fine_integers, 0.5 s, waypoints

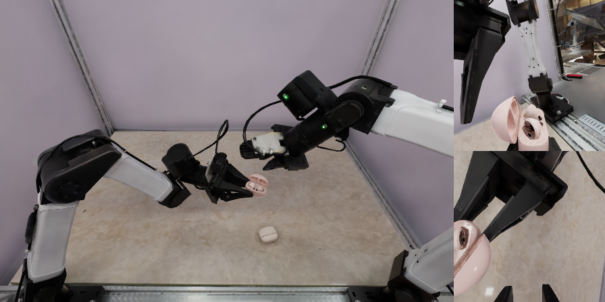R 226 -102 270, 28 50 -82, 88 20 43, 23. L 180 -59 225, -44 -89 14, -89 41 -22, 20. Camera -179 -11 642, 77 1 -64, 1 -100 -1
22628,-10160,27019,-17158,-23808,-9198,2278,17970,-5929,22540,6568,-13808,10835,1999

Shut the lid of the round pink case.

22197,-9984,26837,-17002,-23703,-9068,2233,17908,-5933,22575,6563,-13783,10830,1322
